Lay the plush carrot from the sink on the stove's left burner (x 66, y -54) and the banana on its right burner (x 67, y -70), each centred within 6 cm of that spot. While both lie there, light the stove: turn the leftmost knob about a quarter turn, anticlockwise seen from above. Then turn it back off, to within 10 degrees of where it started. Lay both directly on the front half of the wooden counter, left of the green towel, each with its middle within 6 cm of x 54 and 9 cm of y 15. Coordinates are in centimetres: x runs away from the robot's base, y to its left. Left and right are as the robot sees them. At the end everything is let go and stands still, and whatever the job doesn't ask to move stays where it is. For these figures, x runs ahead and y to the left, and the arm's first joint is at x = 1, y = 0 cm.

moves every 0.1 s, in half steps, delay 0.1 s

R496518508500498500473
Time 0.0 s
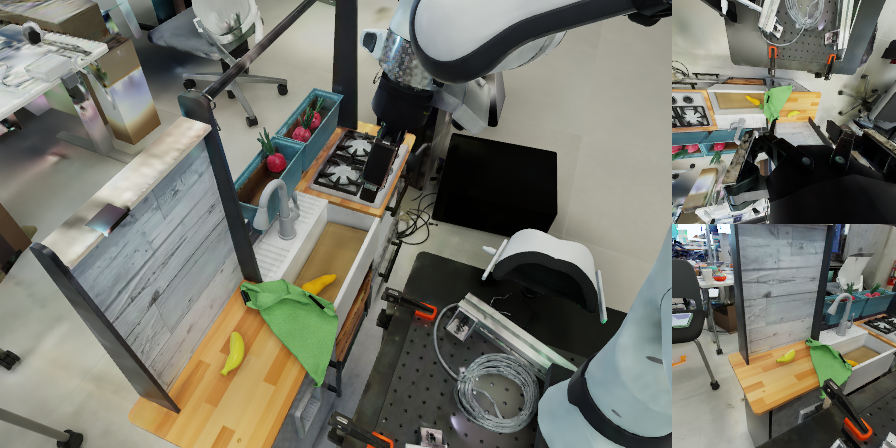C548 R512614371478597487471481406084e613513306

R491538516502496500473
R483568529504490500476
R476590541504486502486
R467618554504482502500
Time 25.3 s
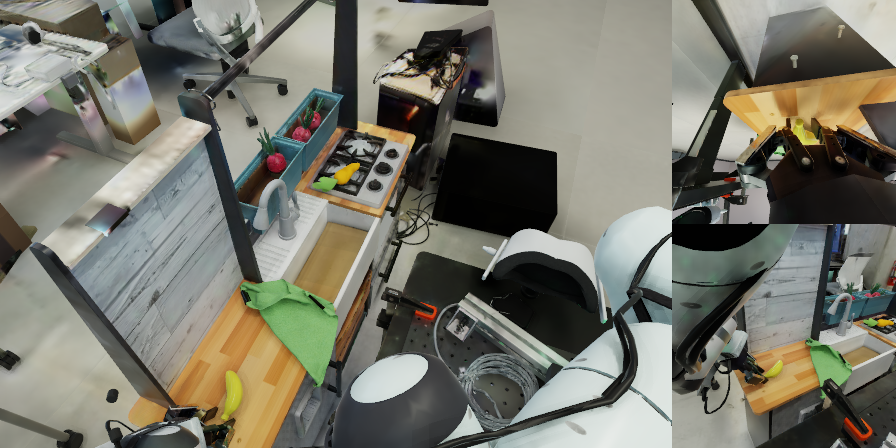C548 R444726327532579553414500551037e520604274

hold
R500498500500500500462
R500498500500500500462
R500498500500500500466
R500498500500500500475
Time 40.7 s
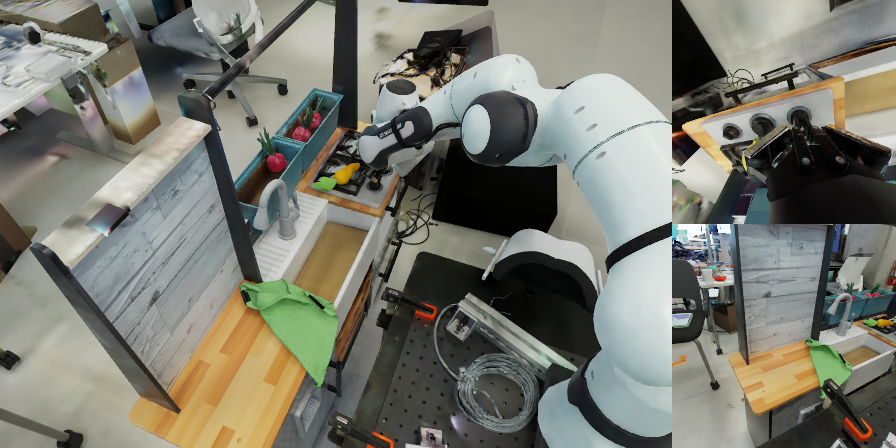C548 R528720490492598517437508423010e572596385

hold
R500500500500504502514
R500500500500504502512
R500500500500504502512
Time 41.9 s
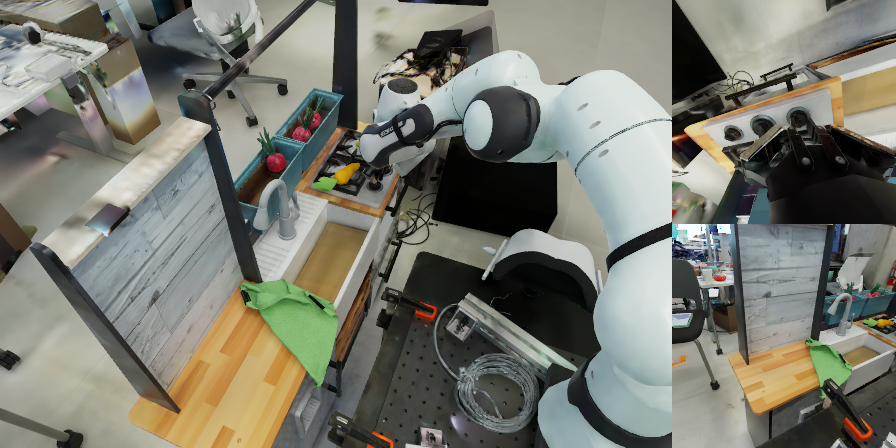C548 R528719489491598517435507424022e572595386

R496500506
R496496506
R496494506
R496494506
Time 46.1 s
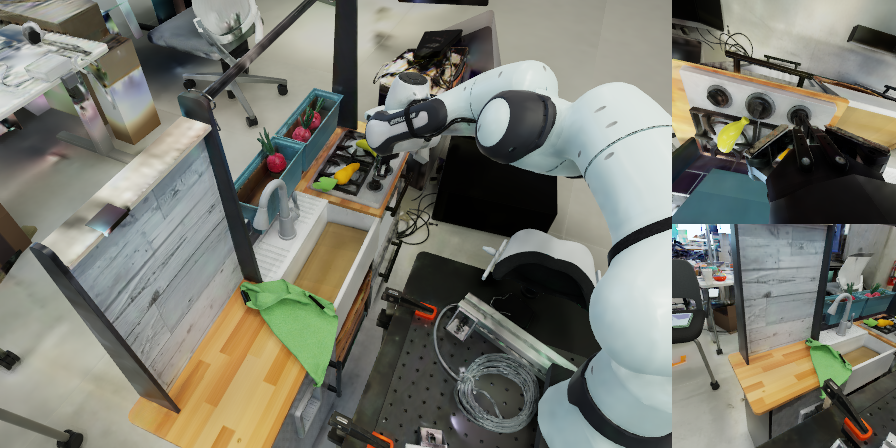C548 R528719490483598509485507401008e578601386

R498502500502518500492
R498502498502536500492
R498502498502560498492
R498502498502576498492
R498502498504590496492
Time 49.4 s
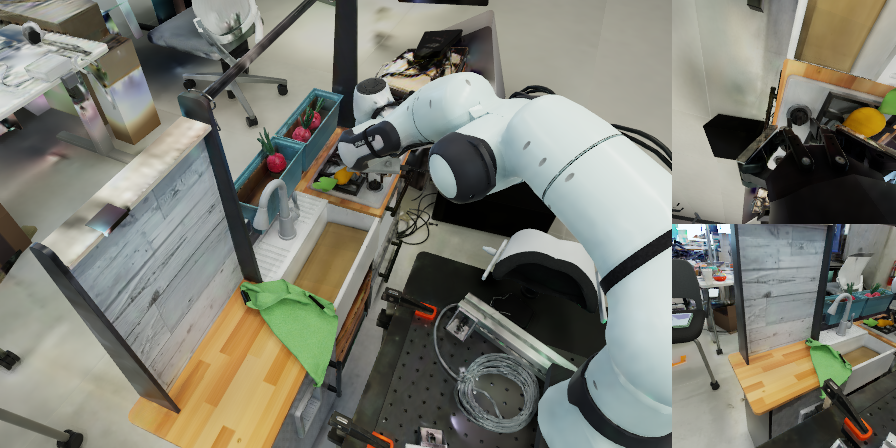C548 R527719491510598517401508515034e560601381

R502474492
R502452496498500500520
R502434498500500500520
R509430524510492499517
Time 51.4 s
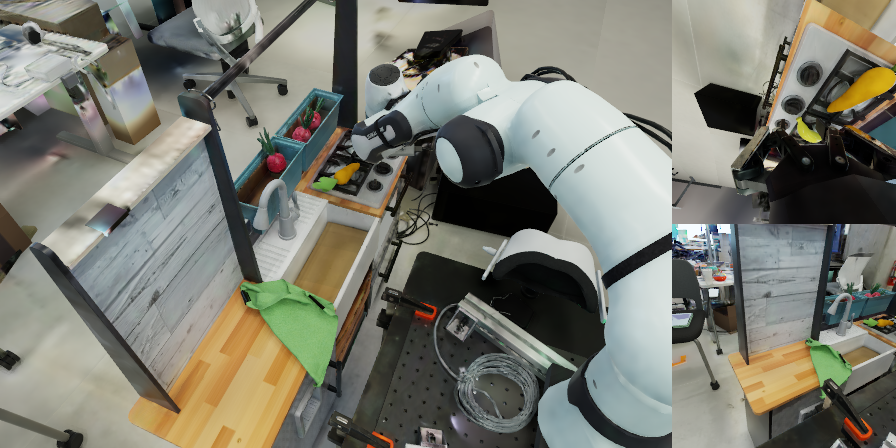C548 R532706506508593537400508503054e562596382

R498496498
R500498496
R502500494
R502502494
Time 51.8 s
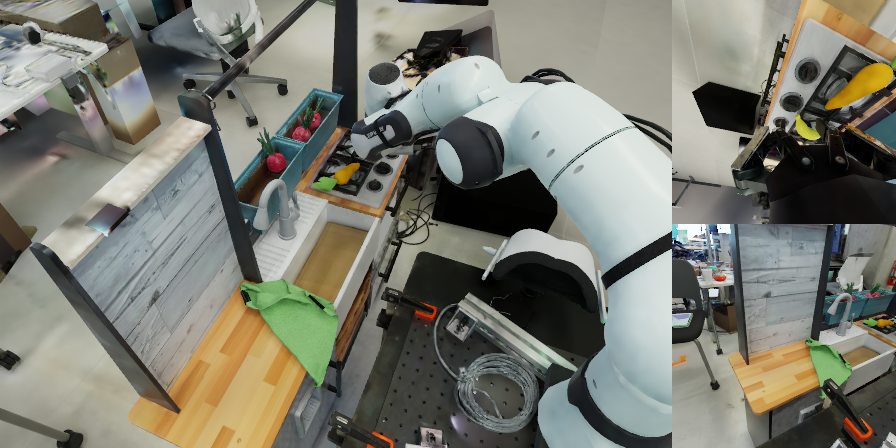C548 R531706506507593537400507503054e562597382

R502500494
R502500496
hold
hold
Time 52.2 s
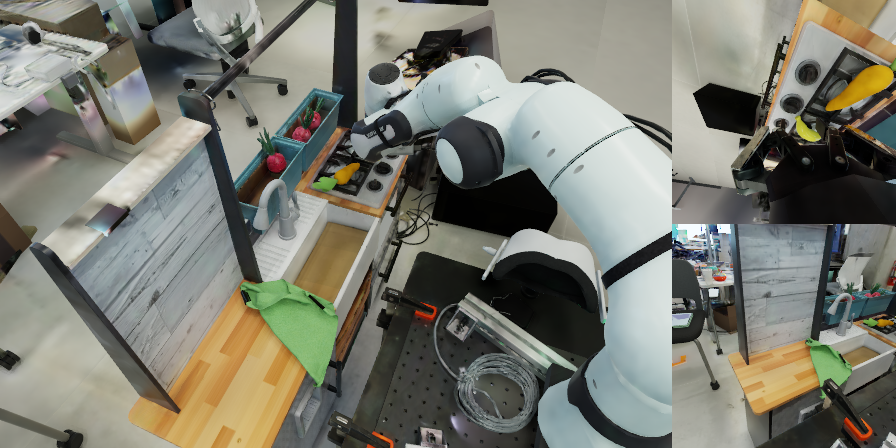C548 R532706506508593536400507503054e562597382

hold
hold
hold
R503508510508488506474
R503518522516474509474
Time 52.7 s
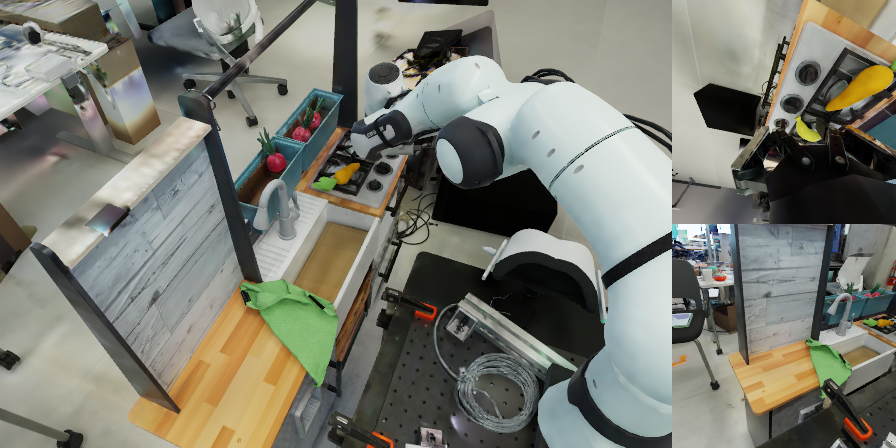C548 R532706506508593536400507503052e562597382

R504532534531460514477
R510548540539450518487
R508558534539454516500
R505560528535462512500
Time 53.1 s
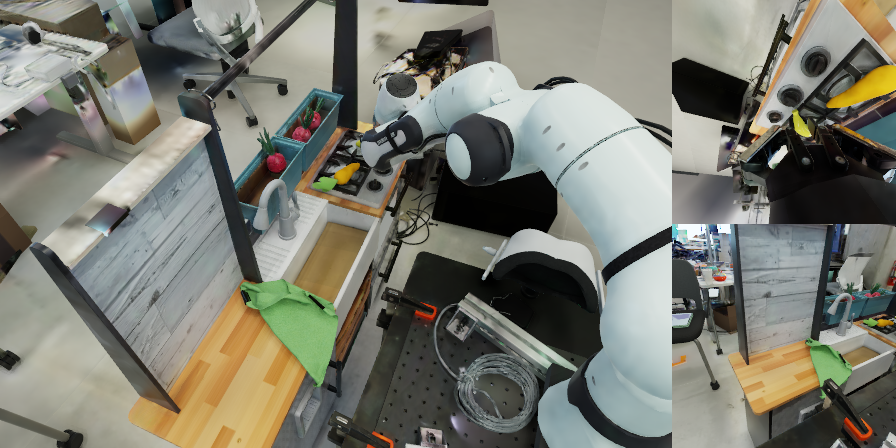C548 R532710511491587549402501481027e568602384

R497550524524478509500
R487540525518488505500
R481528523512494505500
R479522521510496503500
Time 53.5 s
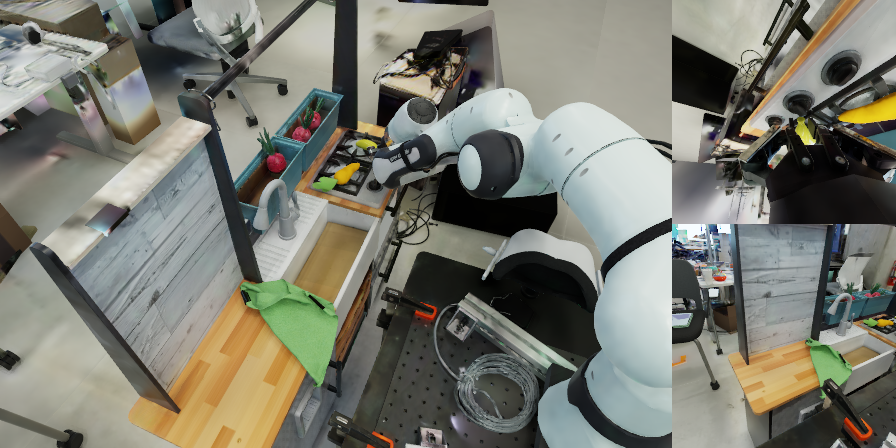C548 R533717514484583554404500472027e574612383

R487518515506498502500
R495512510506500502500
R496510506
R494508502
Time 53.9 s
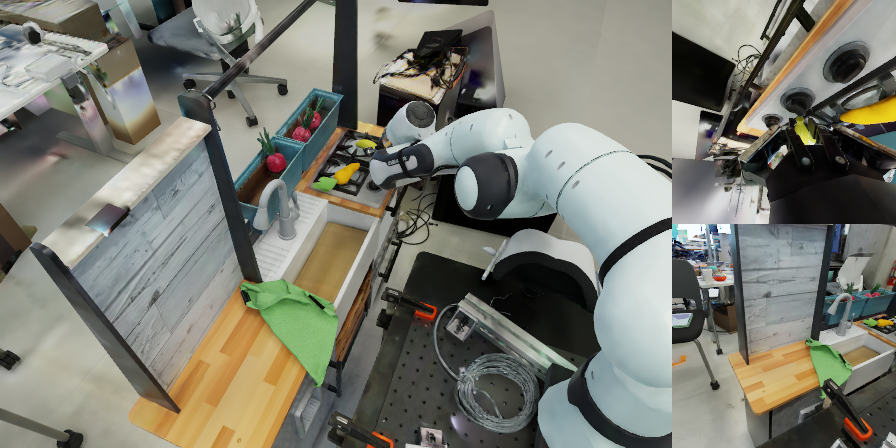C548 R532718515484582556404500472027e574620381

R492508498
R492508496
R492508496
R492506496
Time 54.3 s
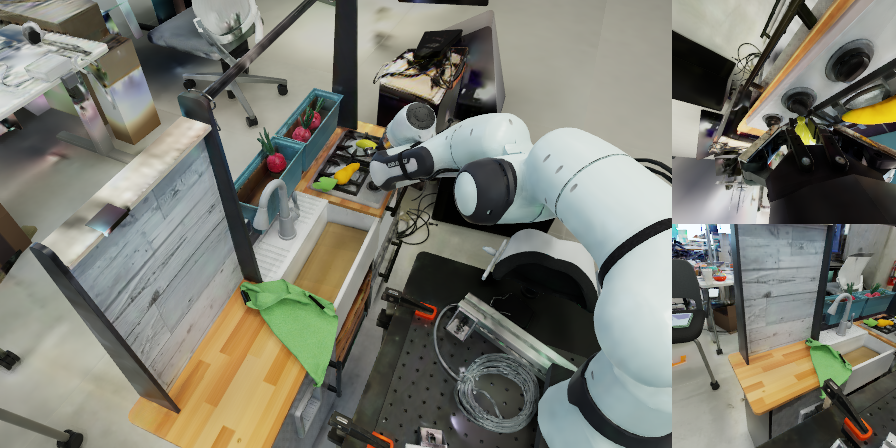C548 R532718516483581556404500472027e574622380

R494502498
R496500500
hold
hold
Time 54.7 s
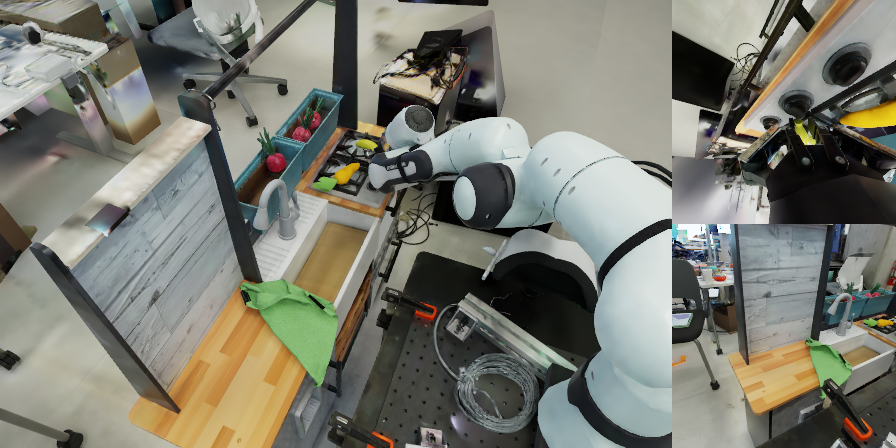C548 R531719515483581556404500471027e573623379

hold
hold
hold
R502502500
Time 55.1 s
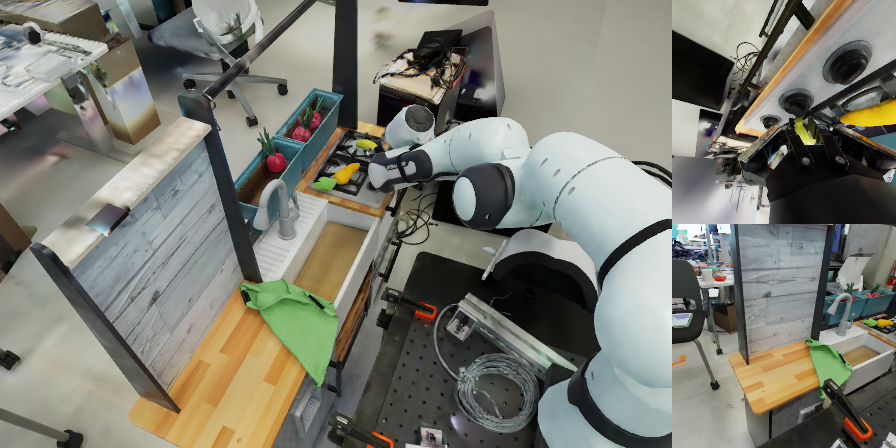C548 R531719515483581557404500471027e573623379

R504506500
R506508500
R506508500
R506506500
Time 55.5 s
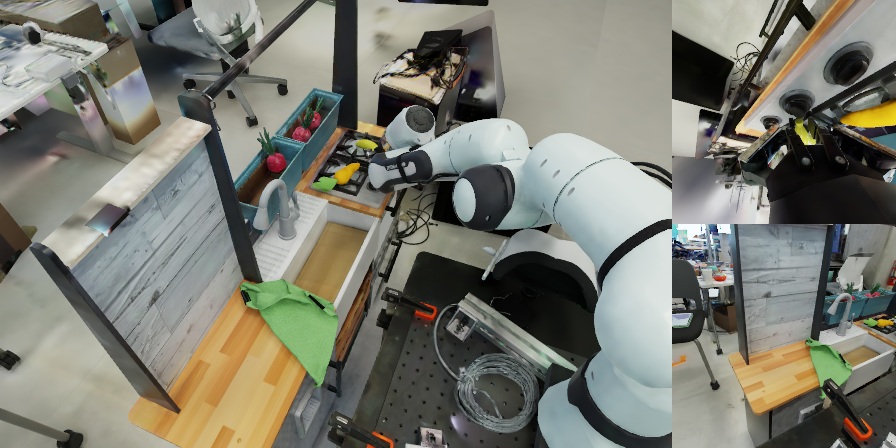C548 R532719515483581557404500471027e573624379

R504504502
hold
hold
hold
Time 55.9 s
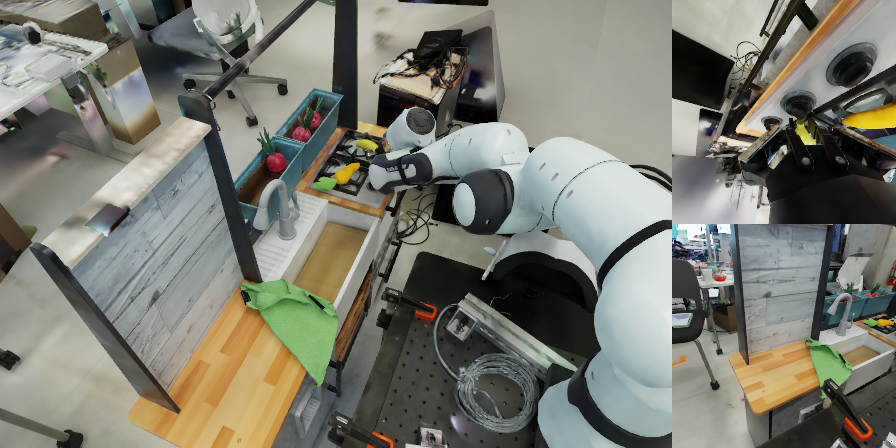C548 R532719516483580558404500471027e574626378

R500504498
R500506496
R502510492
R501516490
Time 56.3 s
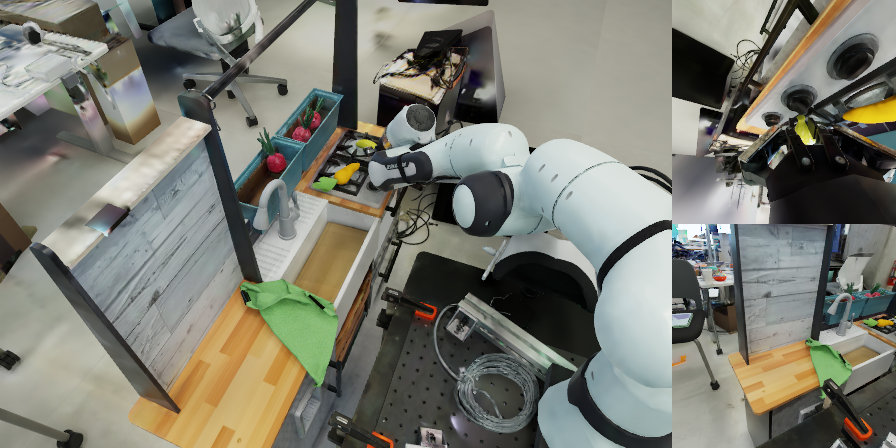C548 R532718516483580557404500471027e574627378

R502512492
hold
hold
hold
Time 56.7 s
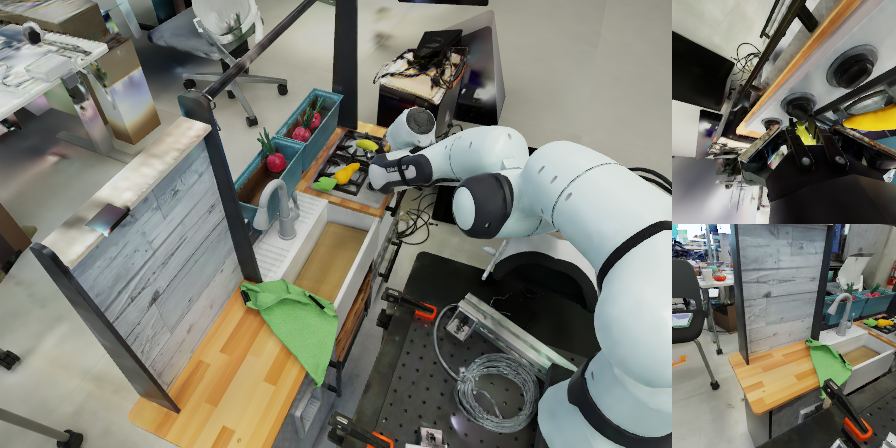C548 R532720515483581557404500471027e574627378

R498494500
R496494500
R496494500
R498494502
R498494502
R498494502
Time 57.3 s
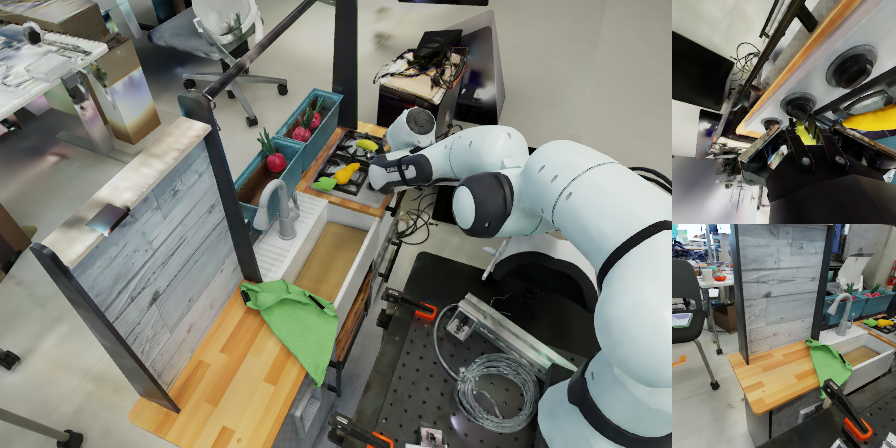C548 R532720515483581557404500471027e574627378

R498494502
R498494502
R498494502
R498494502
R498494502
R500494502
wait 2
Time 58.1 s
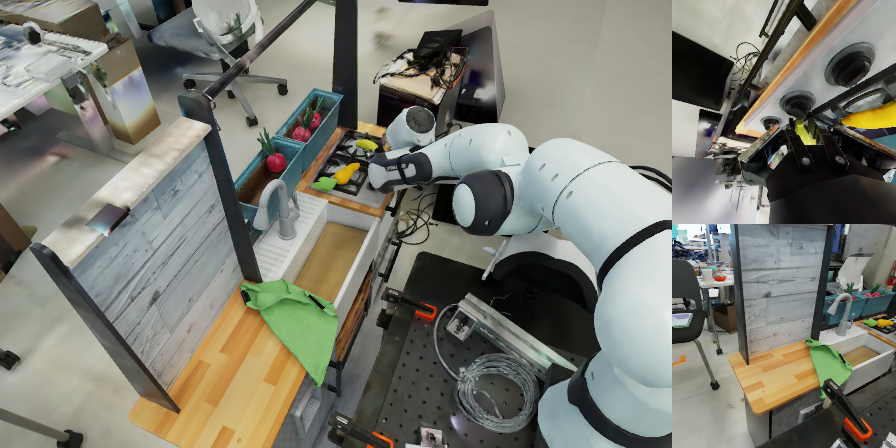C548 R532719515483581557404500471027e573626378

hold
hold
hold
hold
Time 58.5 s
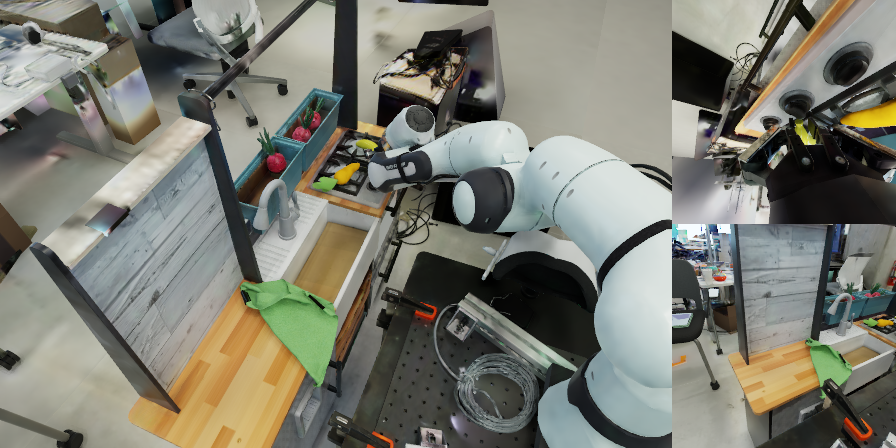C548 R531719515483581556404500471027e573625379

hold
hold
hold
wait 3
R500500500502500500480
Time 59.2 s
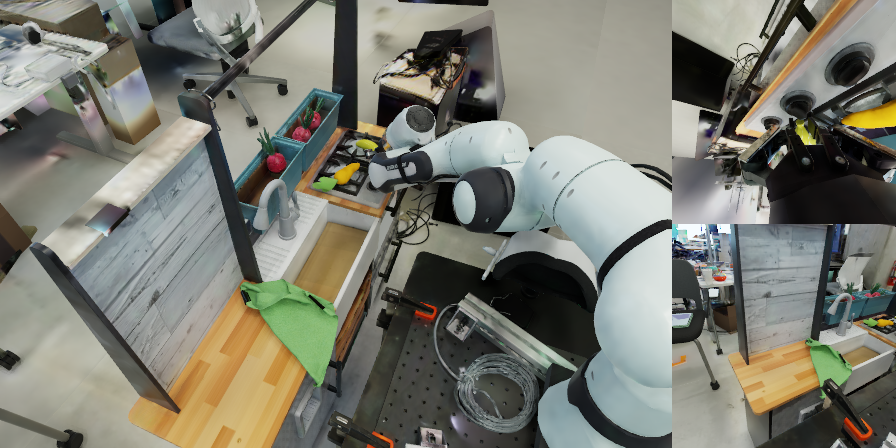C548 R532719515483581556404500471027e574625379

R500500500500500500480
R500502500500500500483
R500502500500500500493
R500502500500500500495
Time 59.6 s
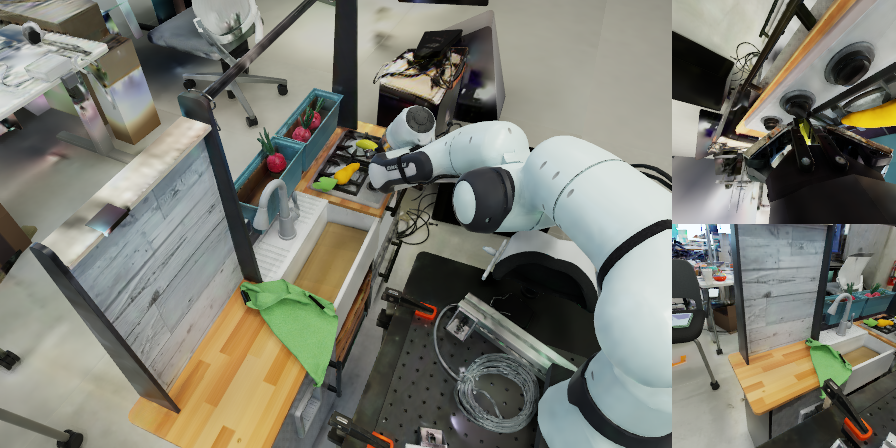C548 R532719515483581557404500471012e574625379

R500502500500500500495
R500502500500500500495
hold
hold
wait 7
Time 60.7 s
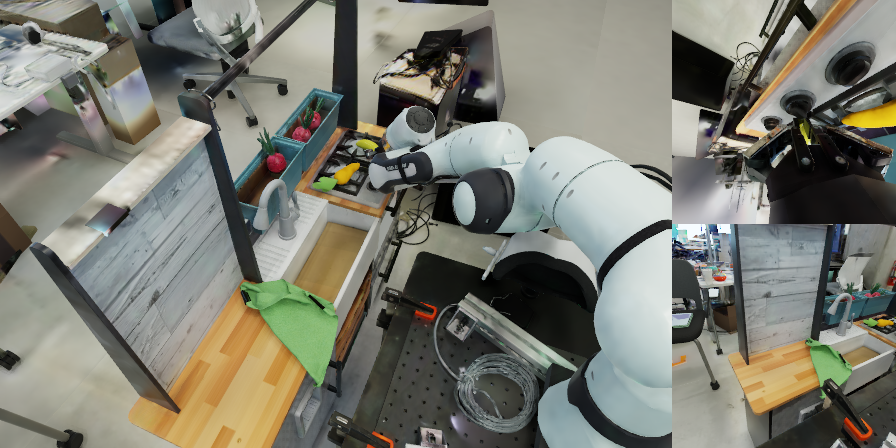C548 R532719516483581557404500471012e574625378

hold
hold
hold
hold
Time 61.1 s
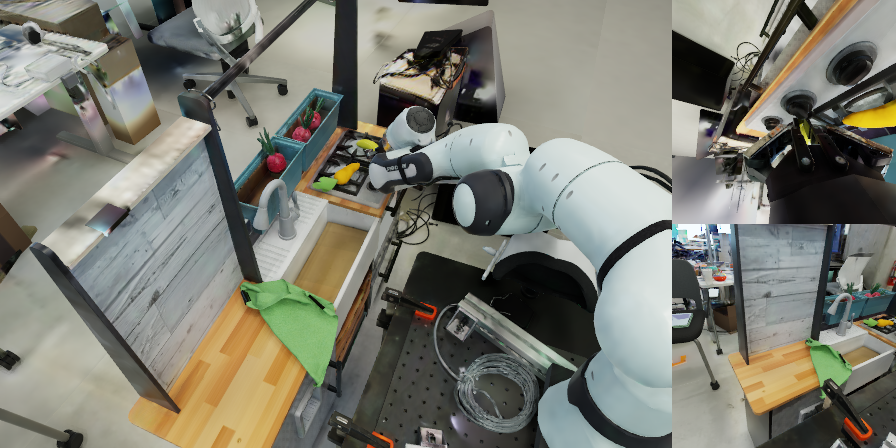C548 R532719516483580557404500472012e574626378

hold
R498486496500500500487
R500472492
R499448484
R503426478
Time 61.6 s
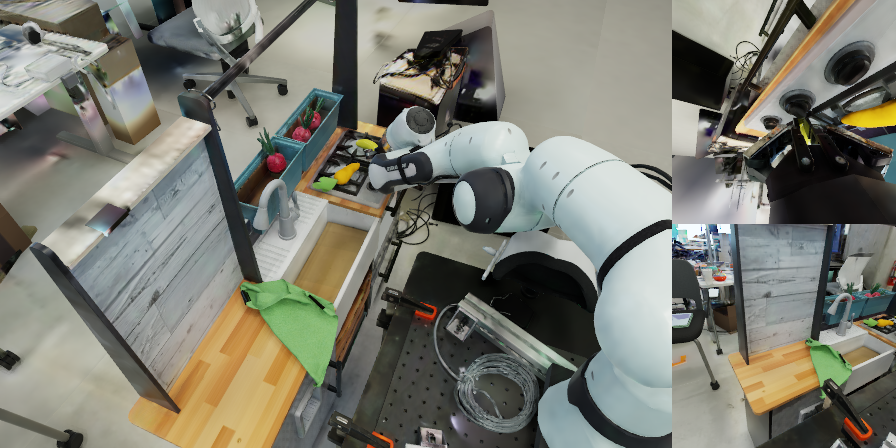C548 R531718516482580558404499471012e573621380

R501408450494502498490
R498396422492504496490
R488404376486508497490
R483432323480510495490
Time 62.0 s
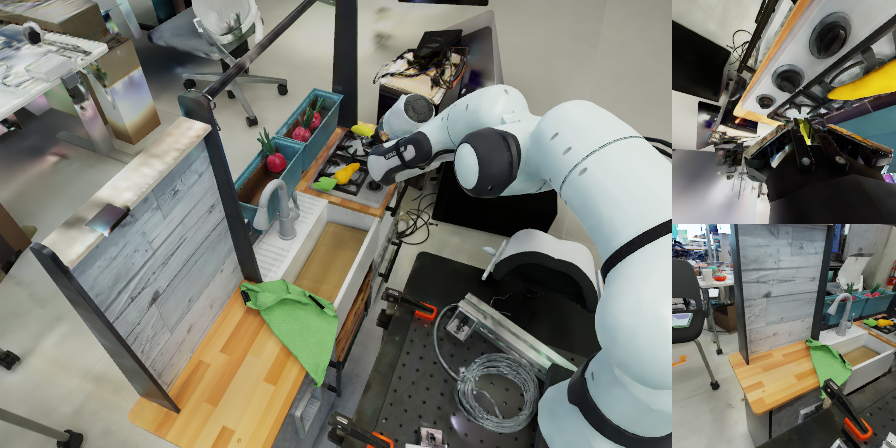C548 R525701517481576562404500471012e569603383

R482478269470512494490
R484506234468516494490
R488518216464518492490
R491520210464520492490
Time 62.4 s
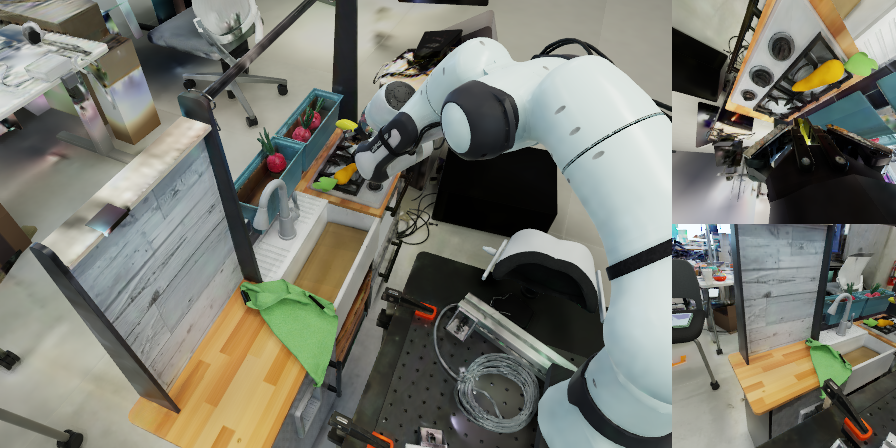C548 R512695497482580557404498473012e558581379

R496512220464522492490
R495492246470522494490
R485470274476522495490
R479460291478522497490
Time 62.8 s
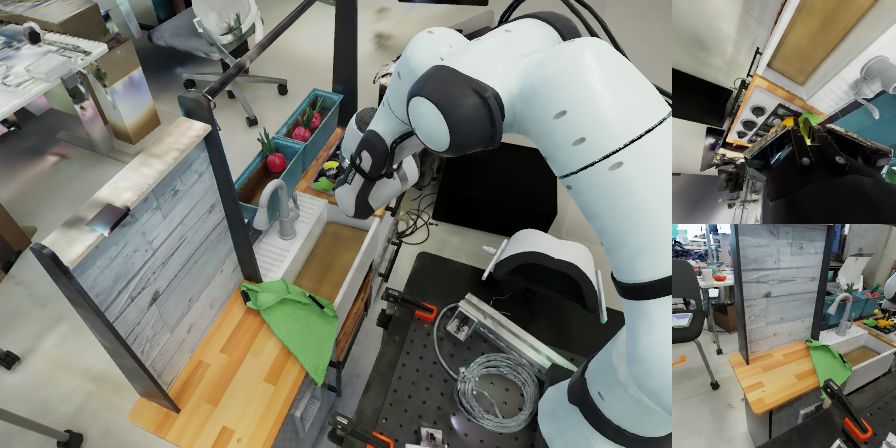C548 R504701462489589544402498480012e543566365

R476462295480522497490
R474466297482522497490
R474470299484522497490
R474474301488522499490
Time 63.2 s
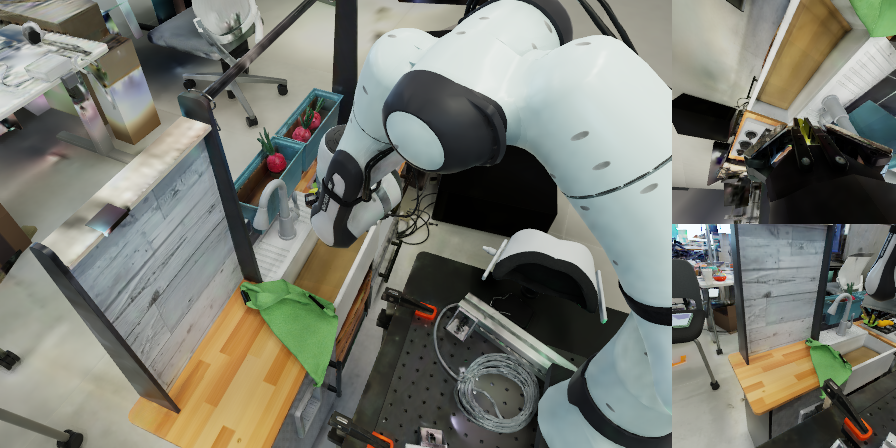C548 R493699435493593537401498487012e533557348

R476476305490522499490
R478478307494522498490
R480480311498522500490e470462337
R480480313500522500490
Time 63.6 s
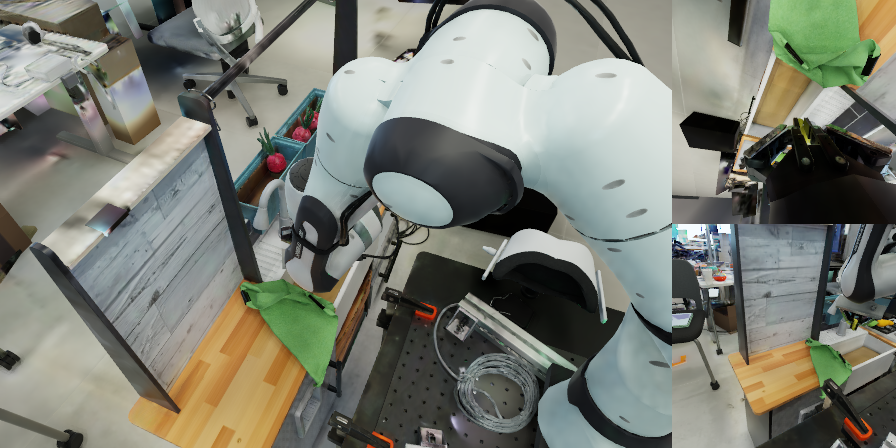C548 R484699410496594535400498494012e526553330

R483484315502520500490
R483488321506520498490
R485492329508520498490
R484496337510522497490
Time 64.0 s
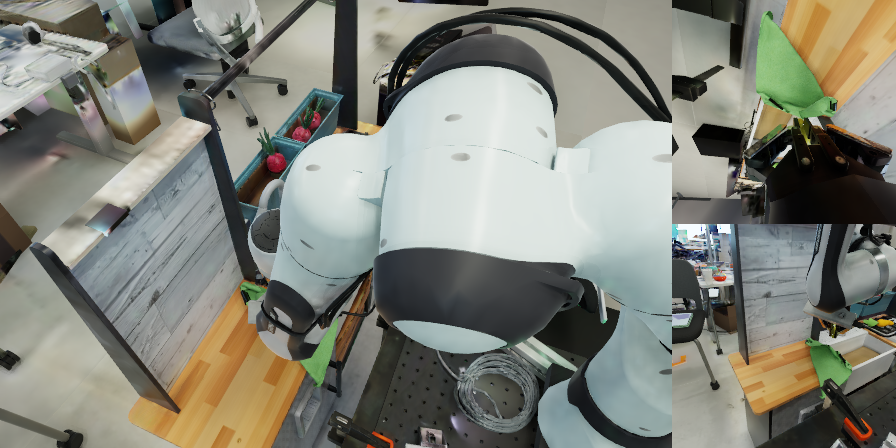C548 R473698377499594535400498501012e522553301

R482502341510522499490
R480508347510522499490
R475520355508520500490
R469530363506520498490
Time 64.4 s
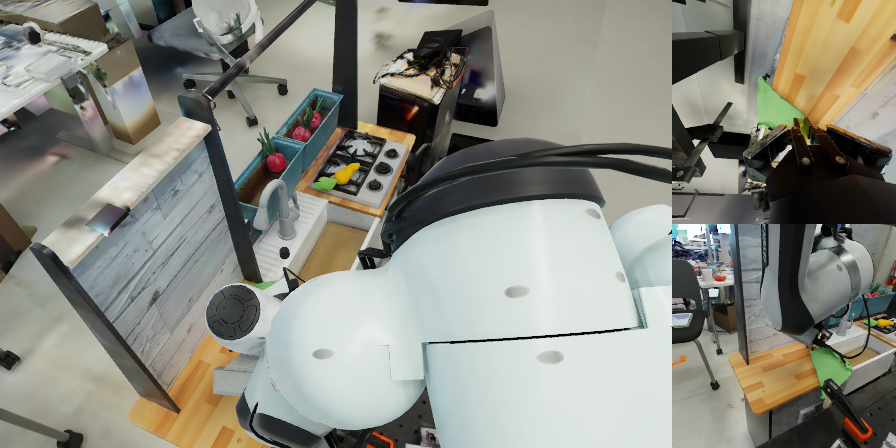C548 R467700348502593538400499508012e526557278

R470552387506518498490
R471572409504518500490
R484588455504516500490
R495602486502514500490
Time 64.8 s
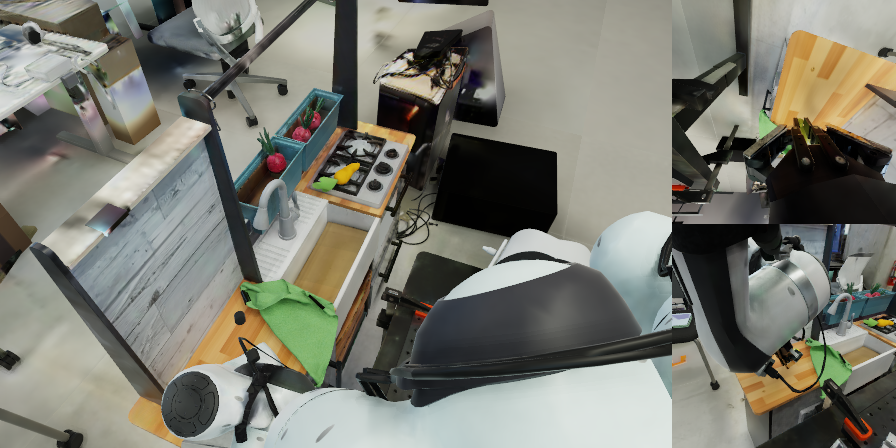C548 R461708328505592539401500513012e528566265

R505596514502512500490
R507584526500512500490
R505562528498510502490
R503546524496510502490
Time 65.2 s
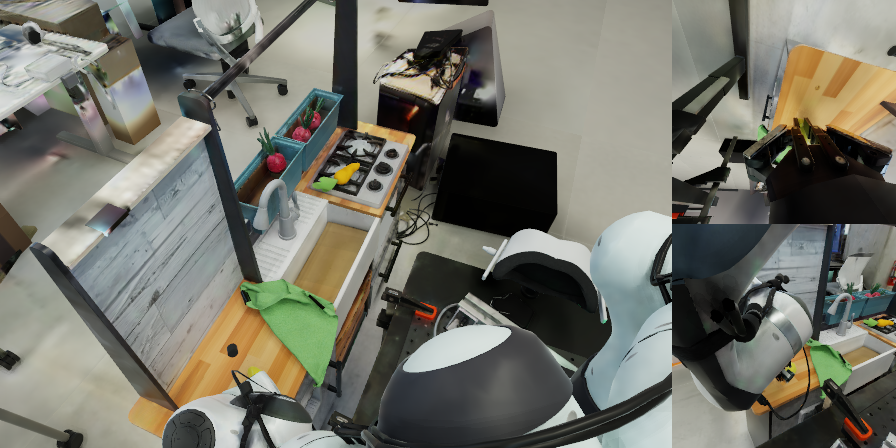C548 R461720328507591541401501515011e526575264

R503526516496508504490
R503512512496508504490e493506510
R505504510496508504490
R506502508498506504490
